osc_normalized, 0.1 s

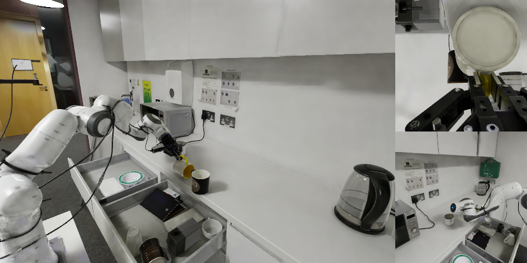R 689 27 94, -1 -87 -49, 100 -1 0, 16. Camera 82 -775 580, 64 70 -31, 74 -67 2

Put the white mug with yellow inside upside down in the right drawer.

[-0.001, 0.002, 0.022, 0.000, 0.000, 0.000, 1.00]
